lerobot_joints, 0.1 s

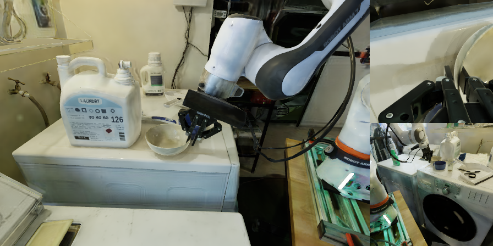R joints -7 -1 36 -139 -10 155 113, 488 267 171, 28 8 -96, 93 23 29, 15. Camera 323 689 479, 36 -80 -48, -90 -42 3
{"j1.pos": -6.7, "j2.pos": -1.4, "j3.pos": 36.0, "j4.pos": -139.0, "j5.pos": -9.8, "j6.pos": 155.0, "j7.pos": 113.2, "grip.pos": 17}

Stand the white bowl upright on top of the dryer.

{"j1.pos": -6.6, "j2.pos": -2.0, "j3.pos": 36.0, "j4.pos": -139.1, "j5.pos": -9.0, "j6.pos": 154.6, "j7.pos": 112.7, "grip.pos": 0}
